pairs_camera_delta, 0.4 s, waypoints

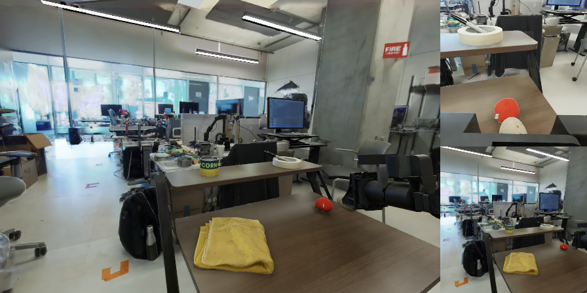R 399 172 598, -12 9 99, 99 -2 12, 27. Camera 342, 3 -98 -18

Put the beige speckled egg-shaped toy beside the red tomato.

position x=+29 y=+38 z=+27 rotation rx=+0.5 ry=+7.6 rz=+2.7 grip=-5
